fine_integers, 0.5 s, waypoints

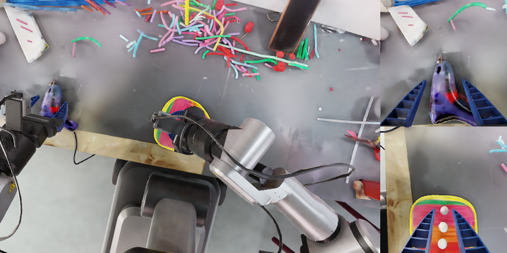R 268 57 51, 7 49 -87, 99 -17 -1, 35. L 249 410 22, 67 -1 -74, -1 -100 0, 74. Camera 297 63 699, -5 -9 -99, 21 -97 8
26782,5692,5129,-20999,-17721,-5481,3527,24919,40951,2159,29274,-98,11260,7443

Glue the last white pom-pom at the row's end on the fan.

26034,89,9798,-21011,-17738,-5609,3578,23832,40872,8161,29272,-103,11269,8042
